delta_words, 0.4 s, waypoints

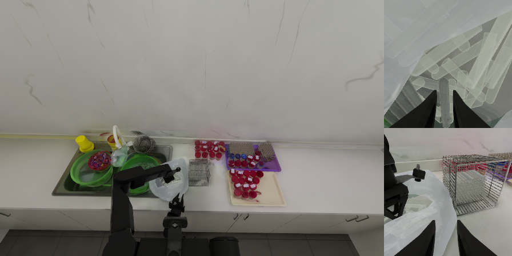R -37 1117 426, 26 14 96, 96 1 -26, 26. L -141 1206 570, -1 100 0, 54 0 -84, 19. Camera 1234, 3 73 69, 100 -3 0

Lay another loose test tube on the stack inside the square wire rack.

R right 0 open 1 L right 1 up 2 away 1 ccw 1 close 1
